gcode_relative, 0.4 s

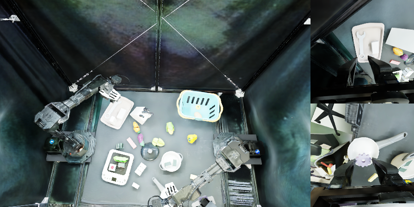R -281 -106 63, -4 4 -100, 96 29 -2, 53. L 271 282 127, 0 0 -100, -48 -88 0, 32. Camera -242 4 1248, 41 0 -91, 1 -100 1

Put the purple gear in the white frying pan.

T1 G91 G1 X-3.8 Y7.9 Z-33.2 A0.0 B0.0 C-0.1 S11.8
